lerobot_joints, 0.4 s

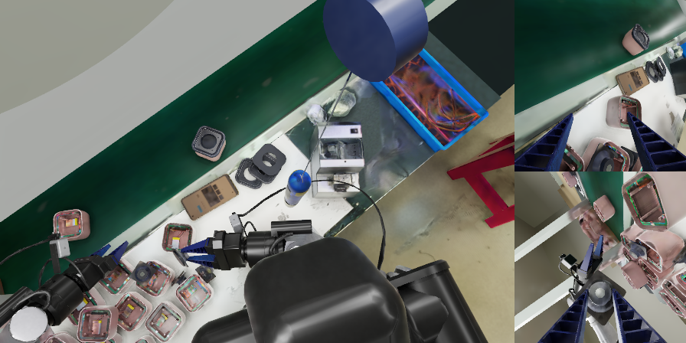R joints -1 -15 44 -112 -65 30 -29, 238 178 177, 34 92 -20, -55 2 -83, 33. L joints 14 45 26 -100 95 71 113, 324 355 137, 55 -56 -63, -20 -81 54, 71. Camera 138 25 1112, 25 -9 -96, -33 -95 0
{"right_j1.pos": -1.5, "right_j2.pos": -15.4, "right_j3.pos": 44.2, "right_j4.pos": -112.5, "right_j5.pos": -65.4, "right_j6.pos": 30.4, "right_j7.pos": -29.5, "right_grip.pos": 32, "left_j1.pos": 13.9, "left_j2.pos": 45.1, "left_j3.pos": 25.6, "left_j4.pos": -100.0, "left_j5.pos": 95.3, "left_j6.pos": 70.7, "left_j7.pos": 112.9, "left_grip.pos": 68}

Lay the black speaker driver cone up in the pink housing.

{"right_j1.pos": -1.5, "right_j2.pos": -15.4, "right_j3.pos": 44.2, "right_j4.pos": -112.5, "right_j5.pos": -65.4, "right_j6.pos": 30.4, "right_j7.pos": -29.5, "right_grip.pos": 0, "left_j1.pos": 26.0, "left_j2.pos": 30.3, "left_j3.pos": 29.6, "left_j4.pos": -106.7, "left_j5.pos": 111.8, "left_j6.pos": 76.3, "left_j7.pos": 117.5, "left_grip.pos": 68}
